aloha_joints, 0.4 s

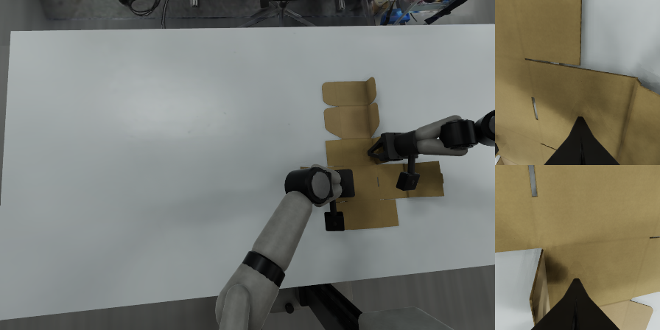R joints -62 26 -77 -74 -44 -42 -39, 435 -21 22, 0 26 -97, 0 97 26, 0. L joints -33 58 -51 -110 -58 -48 -40, 353 107 13, 1 -38 -92, 1 92 -38, 0. Camera 347 381 624, 12 -8 -99, -7 -100 7
[-0.570, 1.010, -0.896, -1.927, -1.015, -0.836, -0.703, 0.00, -1.082, 0.456, -1.345, -1.293, -0.770, -0.730, -0.689, 0.00]

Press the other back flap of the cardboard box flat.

[-0.566, 1.001, -0.903, -1.925, -1.009, -0.833, -0.712, 0.00, -1.083, 0.508, -1.338, -1.284, -0.804, -0.777, -0.632, 0.00]
